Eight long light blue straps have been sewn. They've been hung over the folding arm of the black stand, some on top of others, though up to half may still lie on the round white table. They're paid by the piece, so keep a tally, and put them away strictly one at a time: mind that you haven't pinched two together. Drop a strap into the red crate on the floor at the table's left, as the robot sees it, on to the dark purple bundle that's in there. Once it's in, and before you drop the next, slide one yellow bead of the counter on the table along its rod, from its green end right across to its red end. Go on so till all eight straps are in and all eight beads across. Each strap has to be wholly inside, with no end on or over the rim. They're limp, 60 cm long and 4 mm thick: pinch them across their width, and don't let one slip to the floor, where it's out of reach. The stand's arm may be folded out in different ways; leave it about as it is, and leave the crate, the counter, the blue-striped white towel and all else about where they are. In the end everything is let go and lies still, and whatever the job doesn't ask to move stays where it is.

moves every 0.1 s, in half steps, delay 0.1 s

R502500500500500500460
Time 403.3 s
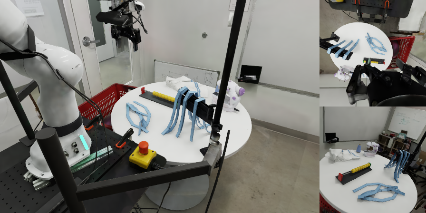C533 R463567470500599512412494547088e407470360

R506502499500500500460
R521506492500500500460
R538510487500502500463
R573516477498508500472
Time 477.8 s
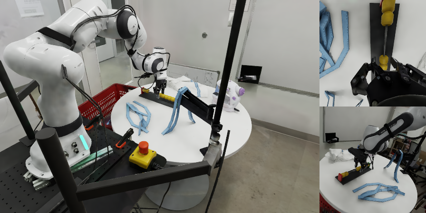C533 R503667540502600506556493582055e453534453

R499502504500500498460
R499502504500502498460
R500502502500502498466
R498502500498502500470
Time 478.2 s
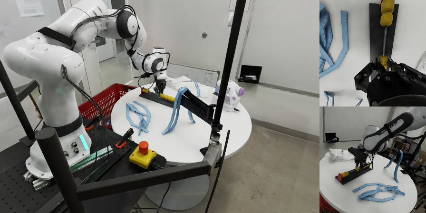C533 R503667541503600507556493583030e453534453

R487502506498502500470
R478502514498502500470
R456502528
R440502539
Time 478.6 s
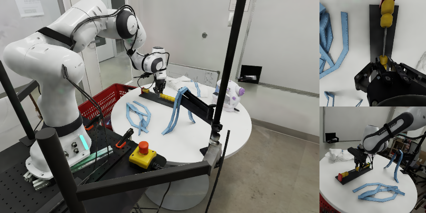C533 R502667541503600507556493583030e452534454

R427504547
R422504552
R429504547
R439504543
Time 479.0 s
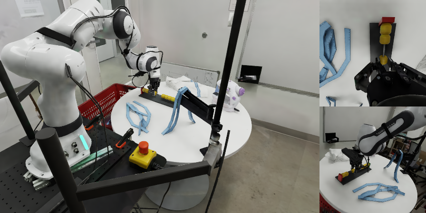C533 R491666548504600507555492583030e447535456

R459504532496506503490
R472504523496506503490
R488504512496506503490
R495504509498506502490
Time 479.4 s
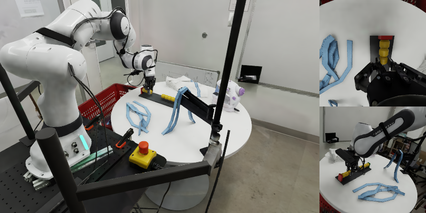C533 R484666552504600507554492584030e443537458

R499504506498506502490
R499504506498506502490
R499504506498506502490
R499504506498506502490
R499504506
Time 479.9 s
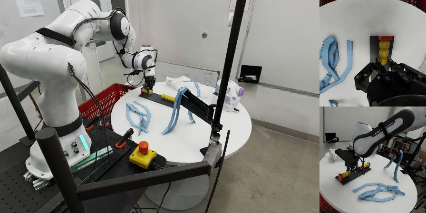C533 R484667553504600506554493584030e443537458

R499502504
R499502504
R499502504
R499502504
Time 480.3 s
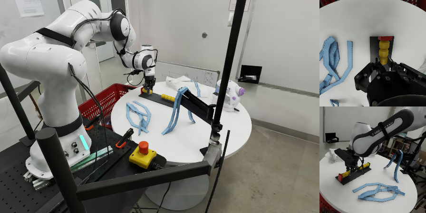C533 R484667553503600505555494583030e443538458

R499502504
R499502504
R499502504
R499500504502500500514
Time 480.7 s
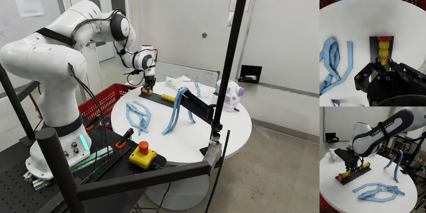C533 R484667553503600505556494582030e443538458

R499498504502500500507
R499478504502500500507
R501460504
R504422499500490498500
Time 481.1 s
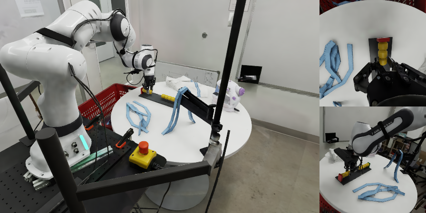C533 R483666554502600506560494580037e443537458

R505386493499488496500
R506340491499480494500
R505306485496474491500
R502294467492464489500
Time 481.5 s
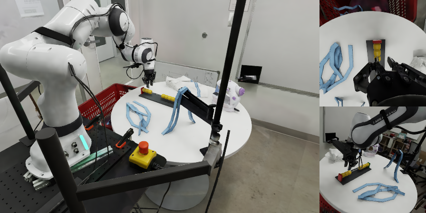C533 R483653558503600509559491580037e442531457

R502296455489456486500
R509306435489450482500
R515316422488446480500
R529334391486444480500
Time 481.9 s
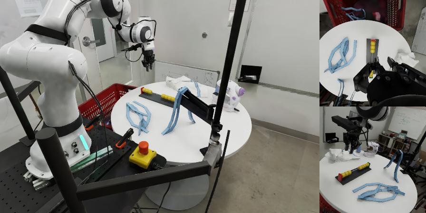C533 R483626560505599509550489586037e439515452

R539348365486442480500
R553382332486440480500
R561410306488438480500
R564448290488436480500
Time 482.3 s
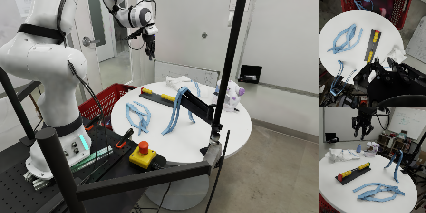C533 R490601548513599508527489596037e437496440

R565474285492434479500
R561492284492434479500
R556498287493434481500
R552498292495434481500
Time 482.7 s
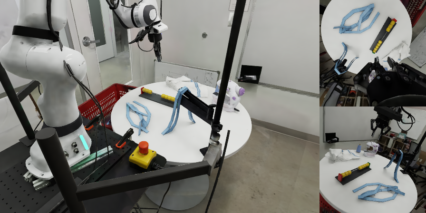C533 R503596522520598507503492600037e437482424

R551496296495436481500
R547494299495438483500
R546492303495440483500
R545496307495442483500
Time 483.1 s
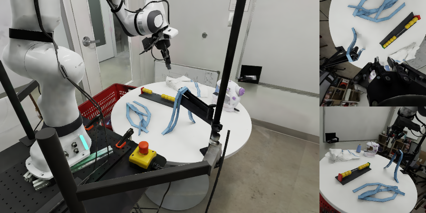C533 R516597495525596510481495598037e438475410

R546500313497444484500
R539522345498450486500
R534542374498456488500
R522554421498466490500
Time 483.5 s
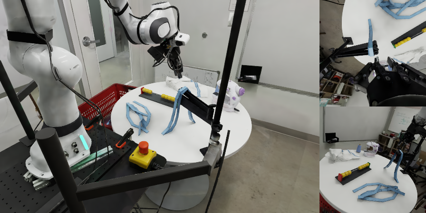C533 R527599469528595513464498593037e438472400

R515560457497472492500
R509554482497478494500
R507548495497480494500
R504532499497480494500
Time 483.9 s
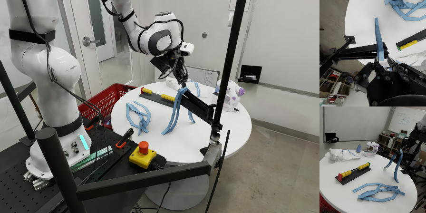C533 R530607462528595515459498591037e442474402

R506520499497480492500
R506510499497480492500
R506506497497482492500
R504504497499482494500
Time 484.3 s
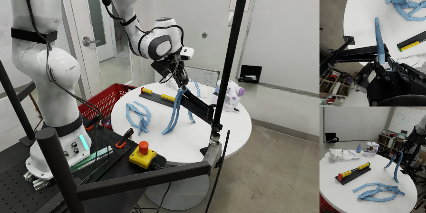C533 R531611462528595515459498591037e444475405

R504504497499482494500
R503502495497482494500
R503500495497482494500
R501498496497482494500
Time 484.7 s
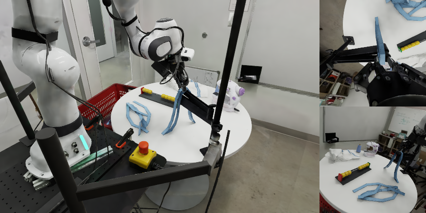C533 R531612462528595515459498591037e445476405

R499498496497482494500
R499498494497482494500
R499498494497484494500
R497500494497488496500
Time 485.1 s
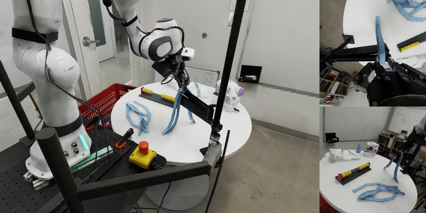C533 R532612463529594516456499590037e445476405

R493502495497492496500
R493502495500494498500
R493500497
R496498499
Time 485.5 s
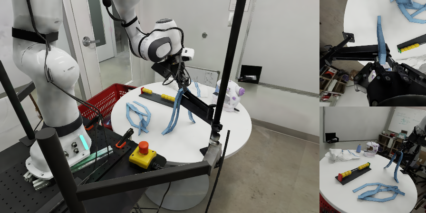C533 R531612462530594516452500588037e445476405

R498496498
R500496500
R500496500
R500496500
R500496500
R500496500
R500496500
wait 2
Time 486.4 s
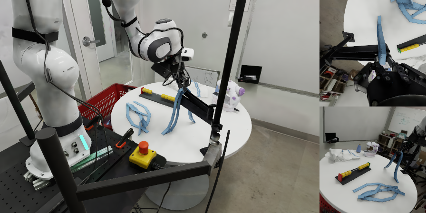C533 R531612462530594517451500587037e445476405

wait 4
R498502498
R496502499
R496502501
R496502501
hold
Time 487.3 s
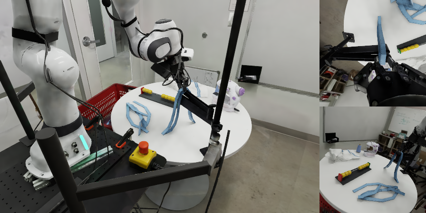C533 R531612462529594517451500587037e445476405

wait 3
R498500502500502500463
R498500502500502500463
R498500502500502500467
R500500502500502500476
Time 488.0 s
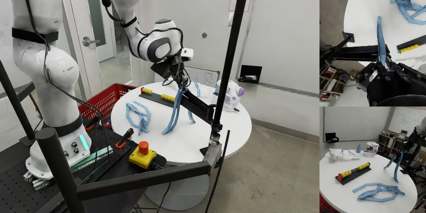C533 R531612462529594516451500587021e445476405

R500500502500502500481
R500500500500500500481
R500500500500500500481
hold
